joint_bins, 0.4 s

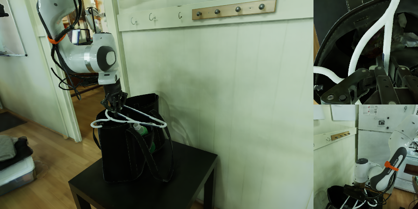R joints 8 39 9 -111 -11 153 121, 596 194 -158, 4 4 -100, 99 -12 4, 15. Camera 84 -424 197, 74 56 -38, 58 -81 -8

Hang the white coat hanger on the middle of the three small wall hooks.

126 115 131 123 131 119 126 1
